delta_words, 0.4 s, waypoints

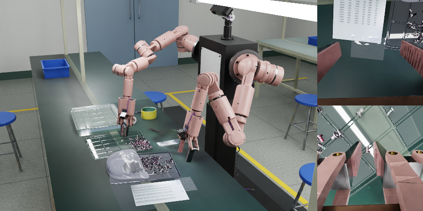R -182 812 1800, -10 99 -8, -96 -7 28, 18. L 102 716 1346, -23 97 -10, -34 2 94, 81. Camera 837, 0 34 94, 100 0 0

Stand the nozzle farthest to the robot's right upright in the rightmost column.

R down 9 tipaway 0 close 1 L right 0
